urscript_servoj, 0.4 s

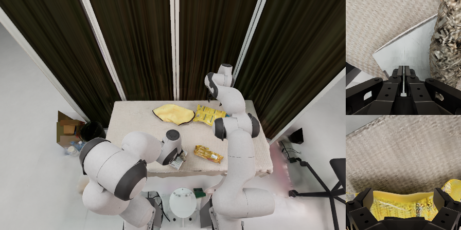R joints 0 60 -6 -53 11 102 -26, 738 -270 84, -19 9 -98, -44 -90 0, 80. L joints -33 -5 -2 -164 -1 160 -110, 290 47 75, 0 0 -100, 51 -86 0, 2. Camera -115 26 1169, 56 2 -82, 1 -100 -2
servoj([0.0073, 1.0521, -0.1132, -0.9246, 0.1844, 1.7725, -0.4486]) # right
rq_move(16) # right
servoj([-0.5706, -0.0792, -0.0425, -2.8697, -0.0114, 2.7918, -1.9209]) # left
rq_move(248) # left

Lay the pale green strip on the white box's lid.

servoj([-0.5686, -0.0671, -0.0463, -2.8692, 0.0032, 2.8005, -1.9560]) # left
rq_move(255) # left
